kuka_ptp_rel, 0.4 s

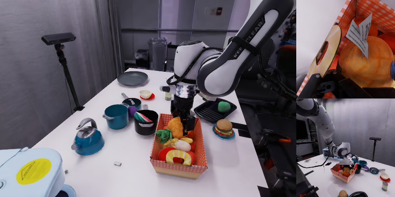R joints -1 28 1 -125 0 154 -38, 550 -2 85, -1 0 -100, -61 79 1, 76. Camera 518 512 525, 27 -81 -51, -95 -32 0

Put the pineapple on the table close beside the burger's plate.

PTP_REL {A1 -0.03, A2 -3.04, A3 0.04, A4 -0.53, A5 -0.02, A6 -2.51, A7 -0.12}
GRIP(36.2)
